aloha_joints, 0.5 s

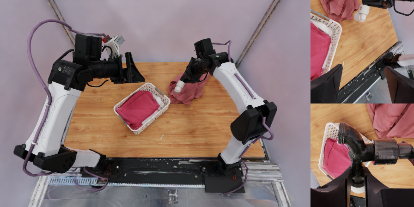R joints 19 103 103 -56 -7 45, 399 -117 238, 49 30 -82, -28 -83 -48, 19. L joints -22 79 106 -62 28 -24, 269 101 395, 49 -69 -52, -39 -71 58, 70. Camera -115 12 855, 51 2 -86, 2 -100 -2
[-0.383, 1.383, 1.842, -1.081, 0.482, -0.417, 0.80, 0.331, 1.794, 1.805, -0.976, -0.116, 0.787, 0.21]

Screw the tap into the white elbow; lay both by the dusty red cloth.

[-0.403, 1.368, 1.824, -1.080, 0.442, -0.396, 0.80, 0.236, 1.821, 1.712, -1.100, -0.041, 0.440, 0.00]
